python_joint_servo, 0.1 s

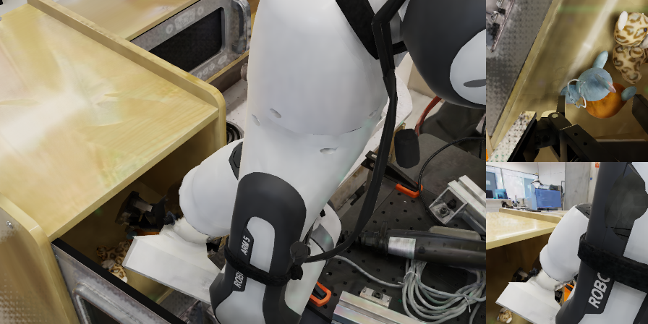R joints 56 40 -17 -141 27 210 77, 503 248 282, 59 4 -81, 68 51 52, 70. Camera 34 556 991, 48 -51 -71, -73 -68 0
arm.servo_j([0.973, 0.699, -0.296, -2.457, 0.469, 3.662, 1.339])
arm.gripper.move(0.070)

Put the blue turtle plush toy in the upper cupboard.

arm.servo_j([0.974, 0.681, -0.296, -2.469, 0.467, 3.665, 1.338])
